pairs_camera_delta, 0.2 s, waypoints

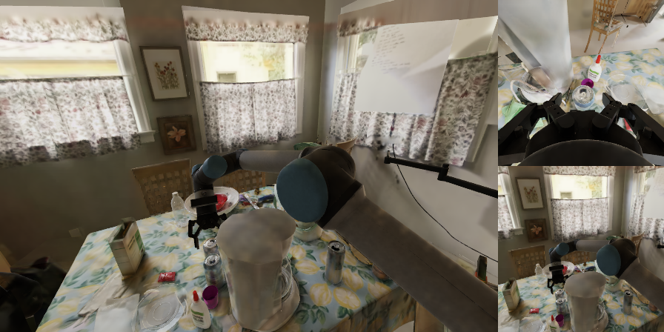R -135 281 680, 21 91 -34, -97 15 -20, 85. Camera 663, -7 -93 -36

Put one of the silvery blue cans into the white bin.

position x=+0 y=+25 z=-1 rotation rx=-0.4 ry=-0.1 rz=+0.2
